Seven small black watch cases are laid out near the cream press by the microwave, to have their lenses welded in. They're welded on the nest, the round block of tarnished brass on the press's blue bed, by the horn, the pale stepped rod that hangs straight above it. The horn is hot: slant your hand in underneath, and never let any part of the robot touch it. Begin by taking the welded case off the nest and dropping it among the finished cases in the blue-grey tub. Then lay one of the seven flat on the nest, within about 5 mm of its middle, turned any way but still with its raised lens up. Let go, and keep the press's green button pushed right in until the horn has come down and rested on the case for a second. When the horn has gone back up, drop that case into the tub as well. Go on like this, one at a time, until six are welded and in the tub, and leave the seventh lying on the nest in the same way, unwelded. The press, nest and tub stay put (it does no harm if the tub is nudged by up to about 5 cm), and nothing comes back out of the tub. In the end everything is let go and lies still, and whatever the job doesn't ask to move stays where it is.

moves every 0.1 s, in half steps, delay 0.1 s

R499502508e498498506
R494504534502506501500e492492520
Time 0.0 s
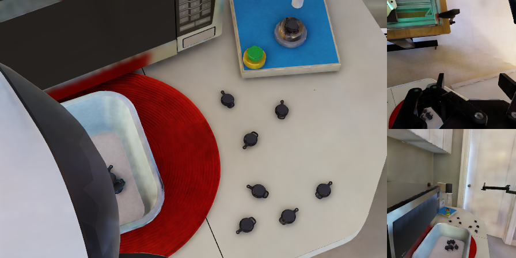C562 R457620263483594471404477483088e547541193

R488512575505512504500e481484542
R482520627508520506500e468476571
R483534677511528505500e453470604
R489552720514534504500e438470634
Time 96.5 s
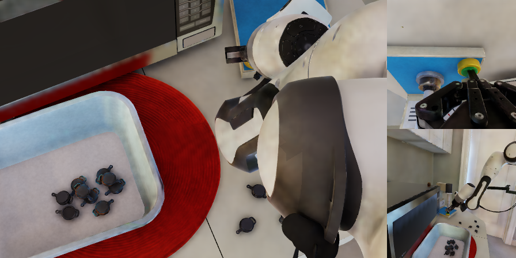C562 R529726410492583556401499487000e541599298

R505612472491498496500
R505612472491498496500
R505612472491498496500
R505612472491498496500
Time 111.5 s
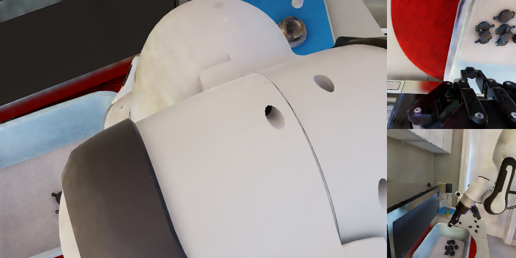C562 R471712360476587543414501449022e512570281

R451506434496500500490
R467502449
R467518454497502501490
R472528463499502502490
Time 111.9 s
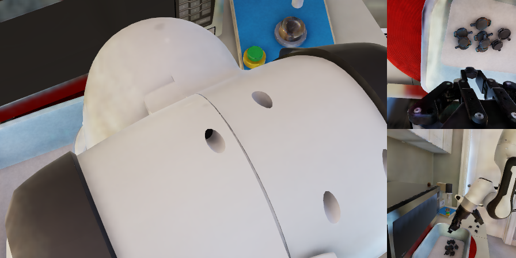C562 R464714354475588540416501446022e507570279

R471536464499502502490
R476526475
R476520486505502504490
R479514493507502505490
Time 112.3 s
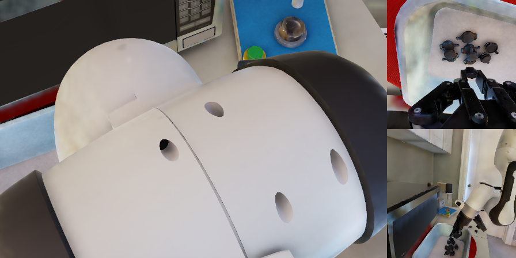C562 R460721348476590537417500444022e503574279

R482510497507504505490
R484506498507504505490
R486502498507504505490
R489496500507504505490
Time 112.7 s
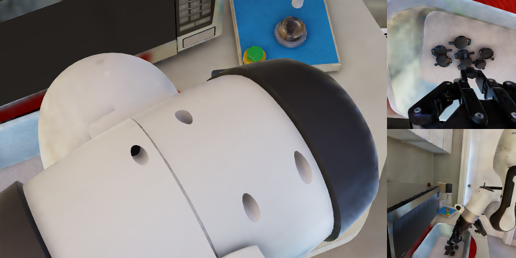C562 R457725346475590536418500442022e500577280

R491494501507504505490
R491494501505504504490
R492496499505504504490
R492494499505504504490
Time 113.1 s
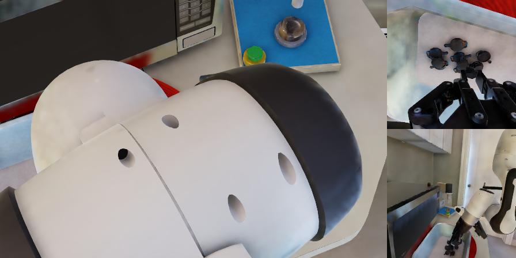C562 R456727345474590536419500442022e498579280

R494492500507506505516
R495488502507506505516
R498484504507506505516
R500482506505506504507
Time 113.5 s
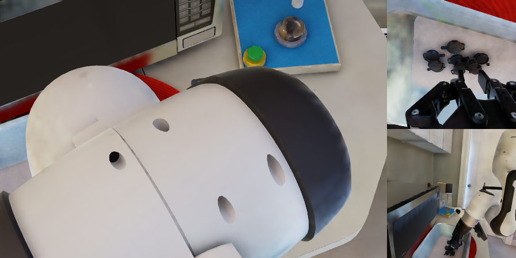C562 R455728345474590536419500441034e497580280

R501480507505506504500
R500480504505506504500
R501482503505506504500
R499486497503504503500
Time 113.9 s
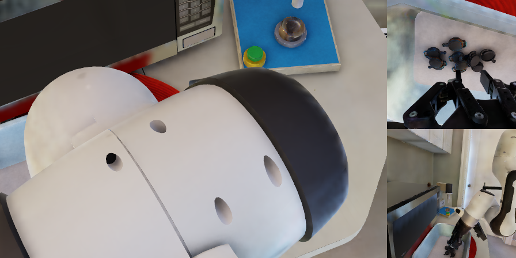C562 R454727346474589538419501442037e497581280

R501492492
R504494491
R508496492
R507496494
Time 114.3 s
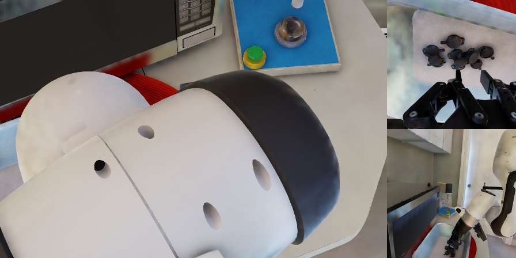C562 R454727346473588539418500443037e496581280

R503494497
R501494498
R500494500
hold
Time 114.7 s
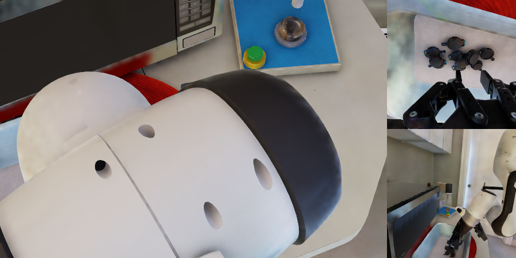C562 R455726345473588539418500443037e496580279

hold
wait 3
R509490504498504499500
R521478507500510500500
R540454514500518500500
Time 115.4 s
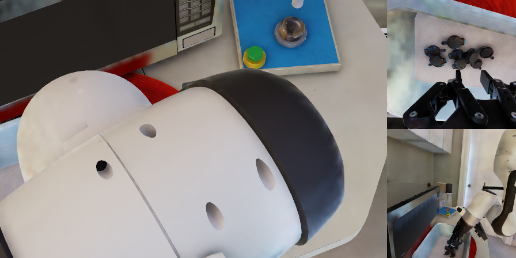C562 R455725346473588540417500444037e497579279

R555434518502524501500
R577418523502532501500
R593408526502540501500
R599422523502540501500
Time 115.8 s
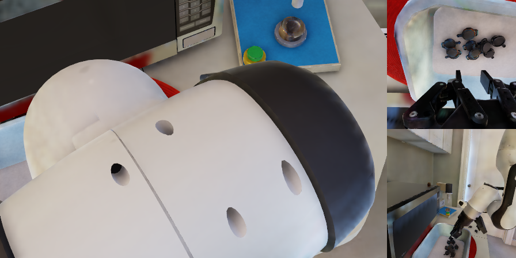C562 R463717350477587545411500454037e499573277

R596440520500536500500
R590458518500534500500
R563478511500524500500
R563492515500524500500
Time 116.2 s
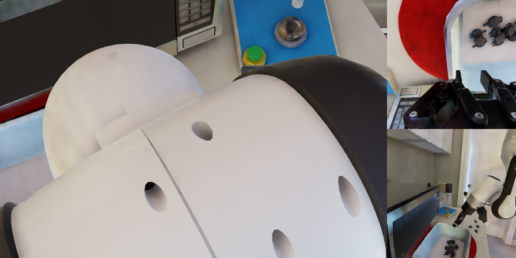C562 R478708354485586550404500471037e503566273

R566500519500524500500
R577502528502528501500
R560502523502520501500
R563512526504522502500
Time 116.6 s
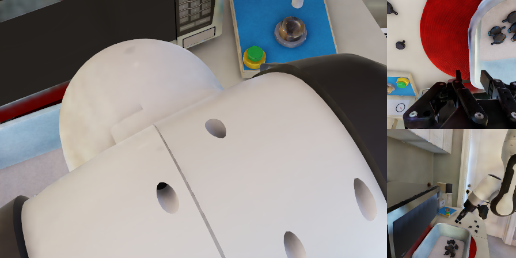C562 R488707357492585551401500483037e504565273

R568522530504524502500
R580530537506528500500
R560530533506520500500
R558540537507520499500
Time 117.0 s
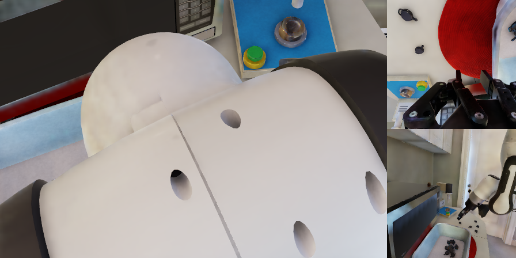C562 R499708359498586552400500495037e505566274

R556550543509522499500
R565558551509526499500
R547550548509520499500
R551556549509520499500
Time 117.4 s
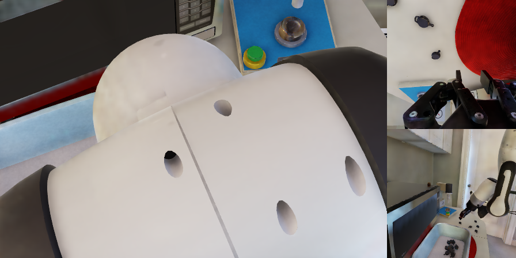C562 R509713360504585552400501507037e505570278

R551556549511520500500
R551556549511520500500
R540548545509516499500
R534544542509512499500
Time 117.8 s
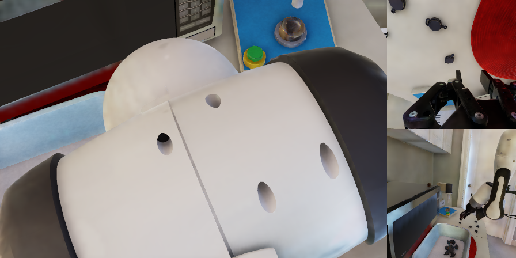C562 R517719363510585552401501517037e504576282

R529538540509510499500
R526534537509510499500e483556521
R524532536509510499500e482552518
R519530534509506499500
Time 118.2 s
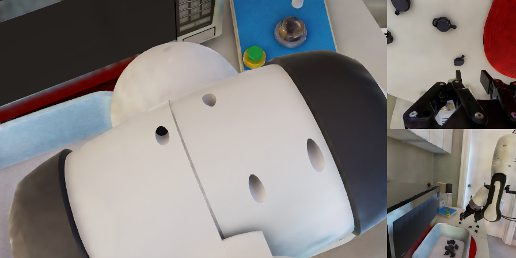C562 R522723366513584553403500524037e504581284

R506526528507502499500
R502524527507500499500
R504522528507502499500
R506522528507502499500
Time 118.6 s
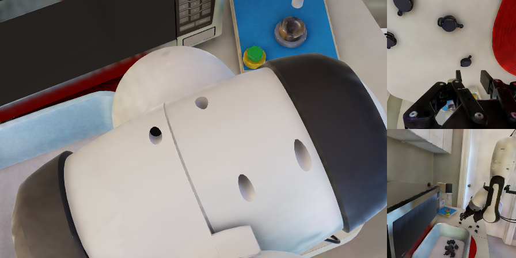C562 R525725367515584553404500527037e504583286

R506522526507502499500
R503520525505500498500
R499516523505500498500
R497514523505498498500
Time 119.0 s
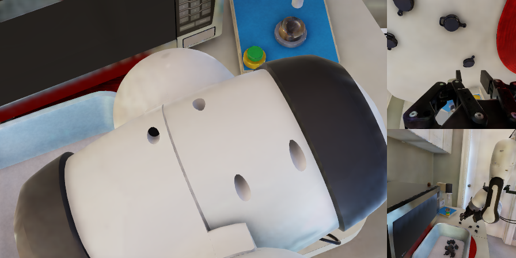C562 R526726367516583553404500529037e503585286

R495512522505498498500
R496514520505498498500
R497512518505498498500
R497510512
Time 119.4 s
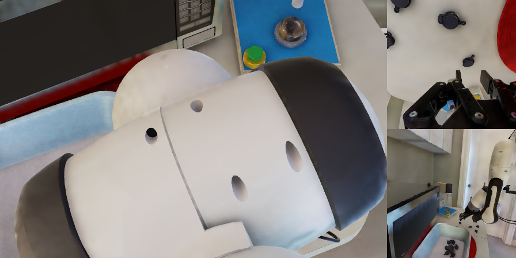C562 R526727369516583553404500529037e503586287

R499506508
hold
hold
R501494498
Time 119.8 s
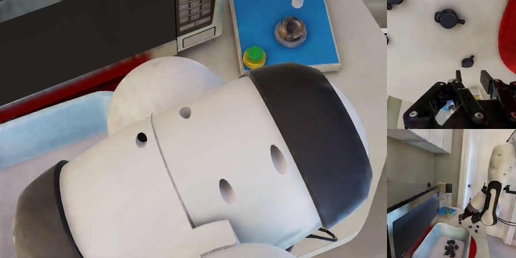C562 R526729370517582555404500528037e502589287

R501494498
R500496496
R500496496
R500496496
R500496496
R500496496
R500496496
R500496496
R500496496
R500496496
R500498496
R500498496
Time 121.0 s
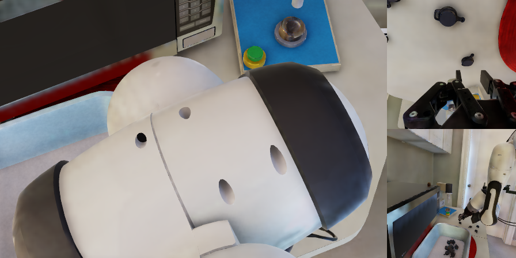C562 R526728371517582555404500528037e502589287

R500500496
hold
hold
hold
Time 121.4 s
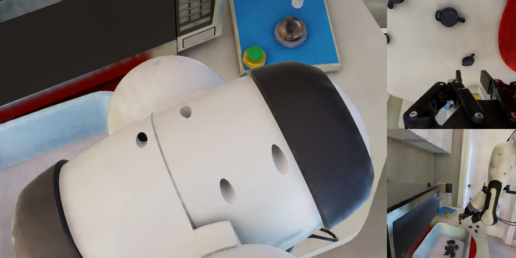C562 R526728370517582555404500529037e502589287

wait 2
R501514509
R503526519
R503528519
R505536524
R506544528
R508542527
R506544526
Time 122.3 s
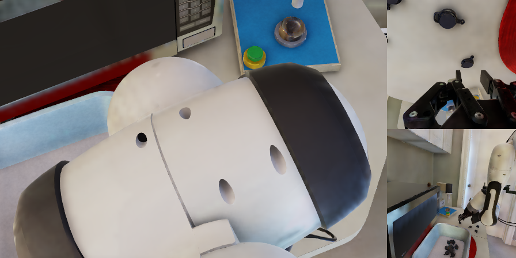C562 R526729371517582555404500528037e502590288

R507542525
R506540522
R506540518
R505540513
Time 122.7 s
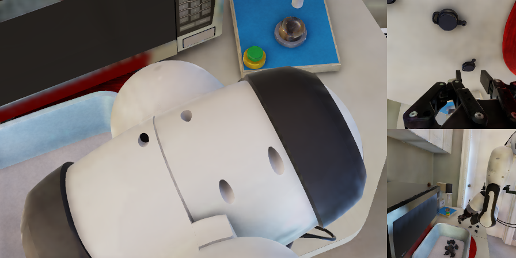C562 R526732372517582555404501528037e502593289

R504536512
R504534512e494538508
R505532515e494538508
R504528517
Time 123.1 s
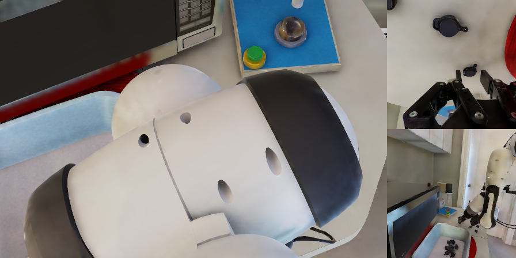C562 R526734371517582554404501528037e502594289

R504524517
R504522517
R502520516
R502518516
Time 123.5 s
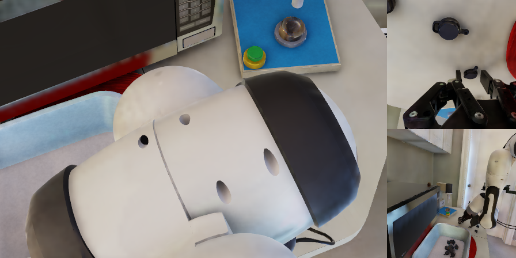C562 R527736371517582554404500529037e502595290

R502518516
R503516514
R502514510
R500512504
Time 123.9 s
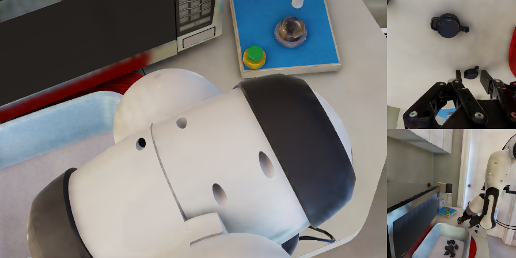C562 R527736373516582555404500529037e502597290

R500512500
R500512496
R500512494
R500512494
R500508496498500499493
R500504500498500499493
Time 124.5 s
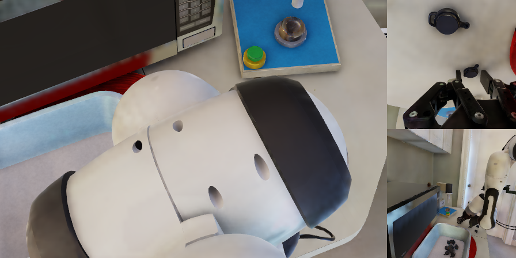C562 R527736374516581556404500528036e501598290

R503504499498500499478
R506506496498502499484
R507506494497502501486
R508506492496502500492
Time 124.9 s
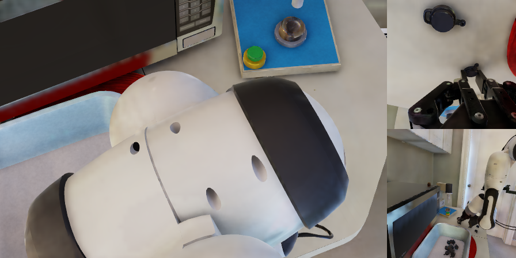C562 R526736375516581556404500528022e501598290

R508506492496502498492
R508506492496502498492
R508506492
R508506492
R508506492
R508506492
R512490498496500500490
R514472504496498500490
R522446520498494499490
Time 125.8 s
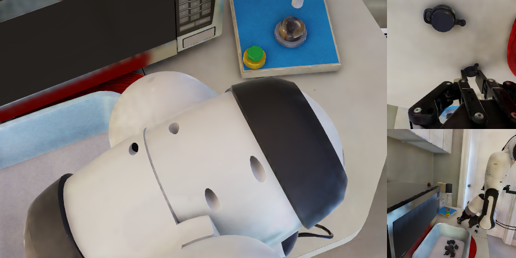C562 R526736375516581556404500527022e501598290

R529420536497490501490
R535412556499486502490
R542414567499482502490
R547420574502480501490
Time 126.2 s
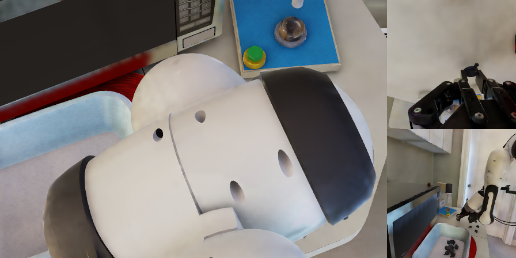C562 R529730381514580558403501522022e506595291

R534440553500484500490
R531452556500482500490
R527458561500478500490
R530456575503474499490
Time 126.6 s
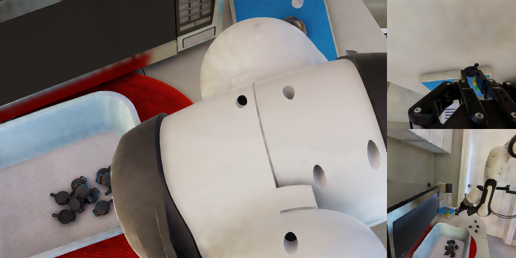C562 R536725390509580560401500515022e518592294

R530456564504480500490
R536454571505480498490
R534458575505478498490
R532460580505476498490
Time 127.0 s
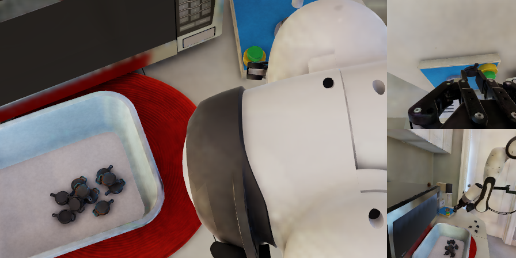C562 R541722399503579561400500506022e530592296

R536466591507476499490
R538472596507478499490
R529478577507484499490
R517490574507488499490
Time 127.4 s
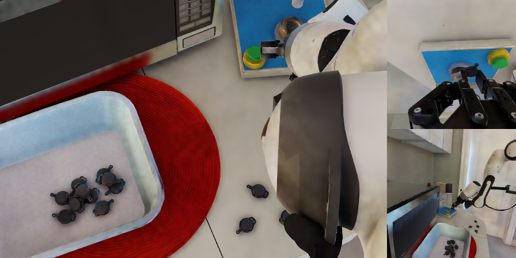C562 R545719409497578562400500496022e543595297

R504498569507492499490
R493502564504492500490
R493502560504494500490
R499498554505494498490
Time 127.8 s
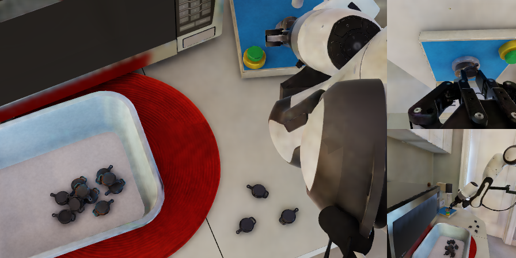C562 R546722417495578563400499493022e549602298

R504494547505496498490
R505488539503496497490
R503486534503496497490
R505486530503496497490
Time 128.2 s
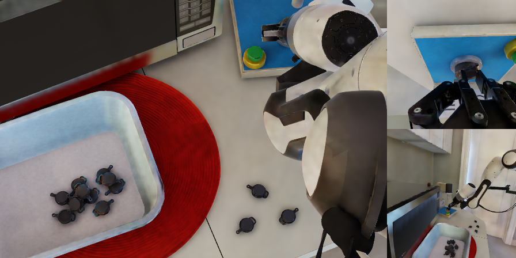C562 R545725421495577563400499493022e551608299

R505486526503496497490
R505492524
R503496523
R504496521
